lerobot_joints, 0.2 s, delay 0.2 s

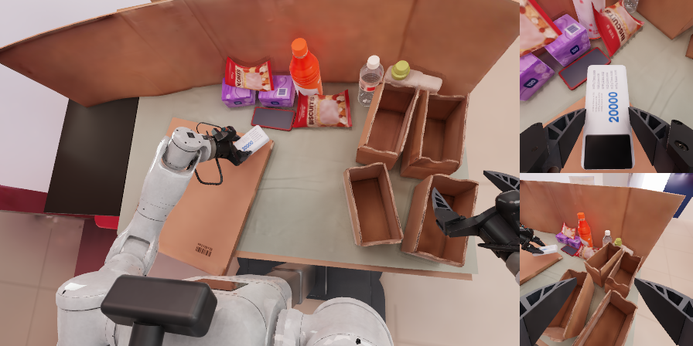R joints 12 56 -7 -129 55 32 47, 260 -414 365, 76 30 -58, 37 -93 0, 89. L joints 76 -60 -66 -100 12 59 -53, 440 122 109, 31 -37 -87, -77 -64 -1, 66. Camera 146 -202 978, 22 28 -93, 6 -96 -28
{"right_j1.pos": 11.8, "right_j2.pos": 56.5, "right_j3.pos": -7.2, "right_j4.pos": -129.1, "right_j5.pos": 55.3, "right_j6.pos": 32.1, "right_j7.pos": 47.2, "right_grip.pos": 99, "left_j1.pos": 75.5, "left_j2.pos": -59.8, "left_j3.pos": -65.5, "left_j4.pos": -99.7, "left_j5.pos": 11.6, "left_j6.pos": 59.3, "left_j7.pos": -53.1, "left_grip.pos": 74}

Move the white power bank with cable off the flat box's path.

{"right_j1.pos": 11.8, "right_j2.pos": 56.5, "right_j3.pos": -7.2, "right_j4.pos": -129.1, "right_j5.pos": 55.3, "right_j6.pos": 32.1, "right_j7.pos": 47.2, "right_grip.pos": 99, "left_j1.pos": 69.7, "left_j2.pos": -74.2, "left_j3.pos": -56.4, "left_j4.pos": -93.7, "left_j5.pos": 24.8, "left_j6.pos": 59.1, "left_j7.pos": -58.2, "left_grip.pos": 28}
